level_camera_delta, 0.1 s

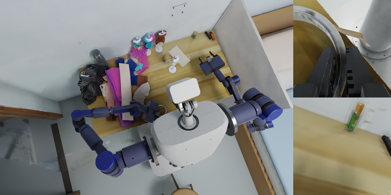R 447 1238 546, -32 36 88, 86 -29 43, 82. L 92 1317 95, 63 75 -22, -32 -1 -95, 7. Camera 1359, 0 98 18, 100 0 0

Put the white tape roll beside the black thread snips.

R500500500500500500500 L511478516501500499493
